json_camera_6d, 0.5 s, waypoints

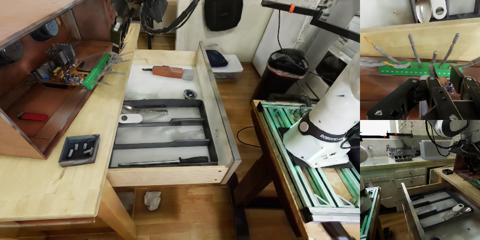R -200 -234 557, -42 58 70, -7 75 -66, 27. Camera 414, 6 -67 -74
{"arm": {"position": [-0.200, -0.234, 0.557], "rotation": [0.903, 0.327, 0.278, -0.066, 0.746, -0.663], "gripper": 0.027}}

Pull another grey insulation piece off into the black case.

{"arm": {"position": [-0.205, -0.238, 0.561], "rotation": [0.901, 0.339, 0.272, -0.078, 0.741, -0.667], "gripper": 0.027}}
